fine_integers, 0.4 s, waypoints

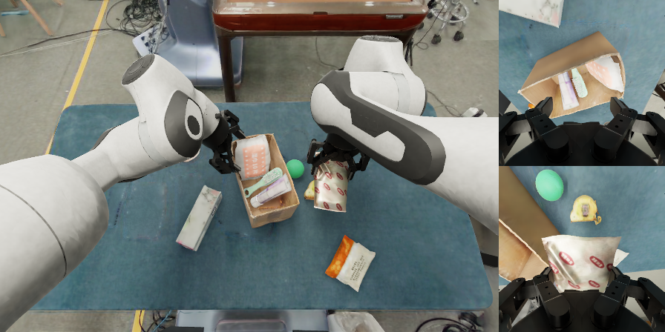R 494 -211 218, -41 6 -91, -14 -99 0, 75. L 541 25 241, 0 -45 -89, 99 -10 5, 85. Camera 230 -15 859, 41 2 -91, 2 -100 -1
49383,-21057,21821,-30359,2093,6606,7461,54119,2502,24130,20546,18400,-4332,8492

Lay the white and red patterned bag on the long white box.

49312,-20965,21683,-30316,2151,6679,7463,49942,1314,25347,23605,13373,-1577,8500
